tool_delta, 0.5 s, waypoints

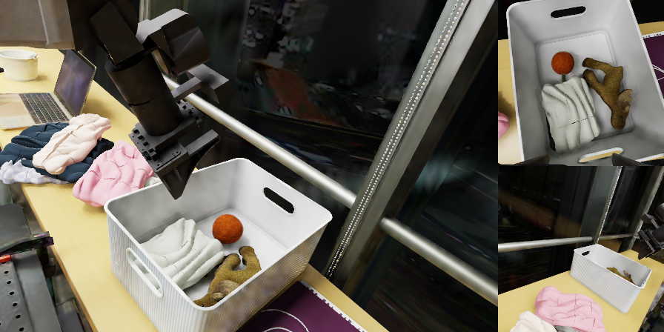R -74 292 431, 43 85 30, 58 -1 -81, 73. Camera 551, 10 48 87, 98 -21 0

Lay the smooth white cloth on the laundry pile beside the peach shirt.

R456505676508484474501
